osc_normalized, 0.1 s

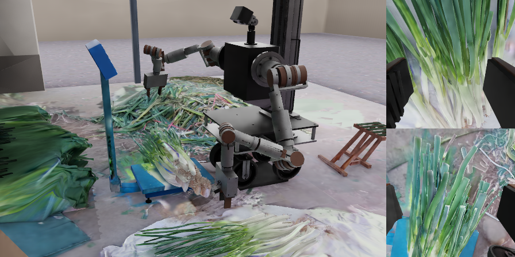R 411 -415 484, 8 -29 -95, -97 -25 0, 72. L 366 598 271, 1 0 -100, -11 -99 0, 52. Camera 891 1684 1024, -32 -88 -34, -94 34 0

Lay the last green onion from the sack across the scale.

[0.000, 0.000, 0.000, 0.000, 0.000, 0.000, -0.99, -0.081, 0.143, -0.068, 0.009, 0.009, 0.076, -0.43]
